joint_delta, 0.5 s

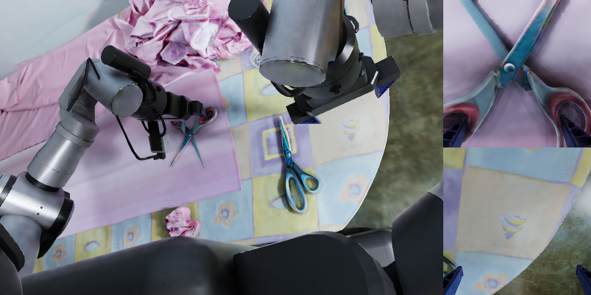R joints -60 -81 64 -128 -80 77 -30, 254 -257 122, 0 0 -100, 7 -100 0, 102. L joints -58 32 -54 -77 56 83 -121, 413 106 16, 0 1 -100, 35 94 1, 84. Camera 77 -264 708, 28 39 -88, -23 -86 -45

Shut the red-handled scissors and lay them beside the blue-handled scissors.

R500500500500500500500501 L482480501548503494522416
